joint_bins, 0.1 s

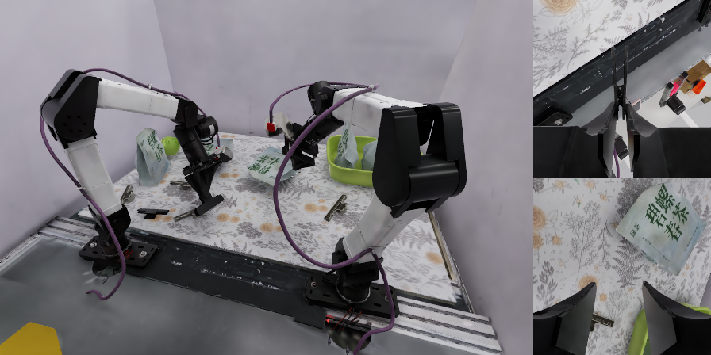R joints 23 74 66 -49 -30 -77, 273 -130 196, 24 63 -74, 88 18 43, 48. L joints -30 91 65 -66 36 -13, 148 98 130, -31 -50 -81, -18 -80 57, 11. Camera -365 -186 576, 80 17 -57, 20 -98 -1

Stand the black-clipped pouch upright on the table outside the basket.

113 133 140 123 133 146 131 128 128 128 128 128 128 0
